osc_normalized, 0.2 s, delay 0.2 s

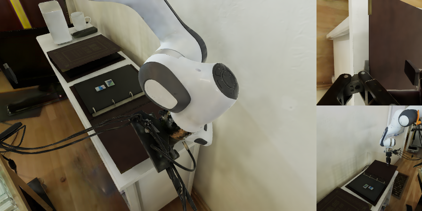R 406 -309 58, -16 47 -87, 19 88 44, 59. Camera 182 -589 570, 50 52 -69, 70 -72 -3

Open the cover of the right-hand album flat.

[-0.016, -0.083, 0.000, -0.003, -0.004, -0.002, -0.32]
